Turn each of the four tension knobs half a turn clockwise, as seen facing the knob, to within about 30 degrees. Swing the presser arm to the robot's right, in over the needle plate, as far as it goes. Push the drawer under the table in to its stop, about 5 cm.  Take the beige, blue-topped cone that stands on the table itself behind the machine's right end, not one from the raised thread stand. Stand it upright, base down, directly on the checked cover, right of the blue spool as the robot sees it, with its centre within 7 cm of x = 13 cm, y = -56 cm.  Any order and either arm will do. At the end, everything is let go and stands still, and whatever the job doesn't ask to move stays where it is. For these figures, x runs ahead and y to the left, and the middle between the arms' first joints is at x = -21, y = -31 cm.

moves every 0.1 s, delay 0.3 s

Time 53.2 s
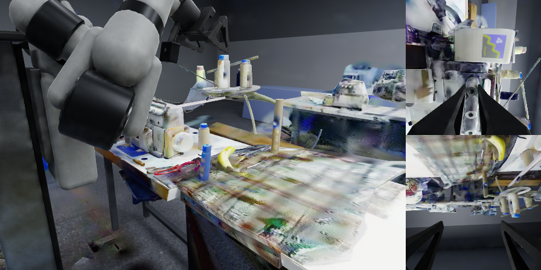C517 R508501416558562553435497576089e467521331 L437555526546532583535408516019e373466501

L501498501512507513500
L500499500509505510500
L499500500505502505500
hold
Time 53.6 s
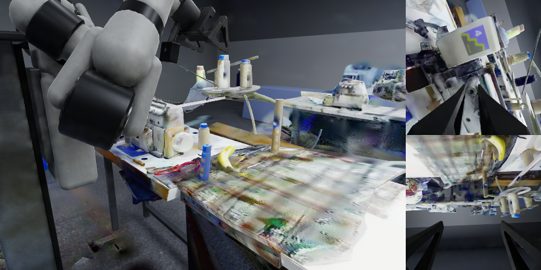C517 R508501416558562553435497576089e467521331 L437555526550527582558419492019e382468503

hold
hold
hold
L500499501500500500517
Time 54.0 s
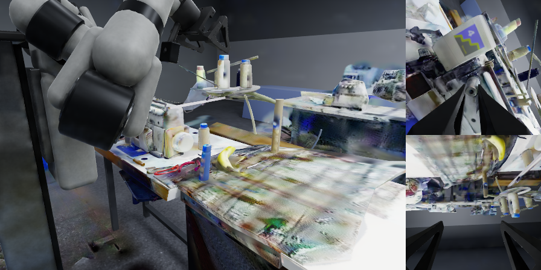C517 R508501416558562553435497576089e467521331 L437555526550525583561421487019e385470504

L500499501500501500517
L499500500500500500512
L499501499
hold
